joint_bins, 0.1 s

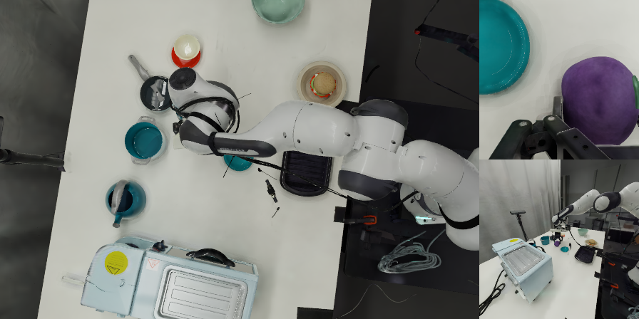R joints -12 56 1 -69 17 114 57, 711 -84 29, -10 31 -95, 97 23 -3, 67. Camera 585 52 1378, 0 -6 -100, -99 -13 1

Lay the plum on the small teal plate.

128 127 128 127 129 129 128 104
